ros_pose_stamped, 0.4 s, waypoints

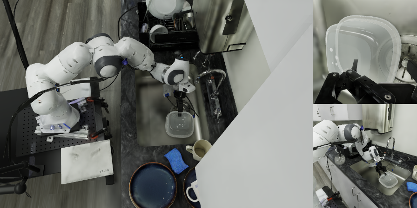R 655 -66 -114, -11 -55 -83, 17 81 -56, 88. Camera 394 -605 1152, 10 44 -89, 98 -20 1
pose: {position: {x: 0.6555, y: -0.0656, z: -0.1138}, orientation: {x: -0.098, y: -0.951, z: 0.293, w: 0.029}}
gripper: {position: 0.0876}

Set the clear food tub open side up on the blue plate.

pose: {position: {x: 0.6632, y: -0.0679, z: -0.1263}, orientation: {x: -0.096, y: -0.952, z: 0.287, w: 0.031}}
